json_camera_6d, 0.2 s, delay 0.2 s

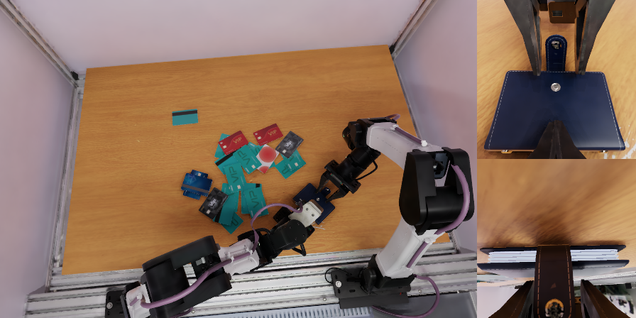R 248 103 839, -48 70 53, 68 68 -28, 33. L 198 146 834, 65 -38 65, 67 69 -27, 0. Camera 864, -2 -34 -94
{"right": {"position": [0.248, 0.103, 0.839], "rotation": [0.556, -0.224, 0.801, 0.677, 0.681, -0.279], "gripper": 0.033}, "left": {"position": [0.198, 0.146, 0.834], "rotation": [0.346, -0.619, -0.705, 0.673, 0.687, -0.273], "gripper": 0.000}}

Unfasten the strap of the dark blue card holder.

{"right": {"position": [0.245, 0.096, 0.828], "rotation": [0.549, -0.218, 0.807, 0.671, 0.691, -0.270], "gripper": 0.034}, "left": {"position": [0.192, 0.153, 0.842], "rotation": [0.376, -0.622, -0.687, 0.672, 0.693, -0.260], "gripper": 0.000}}
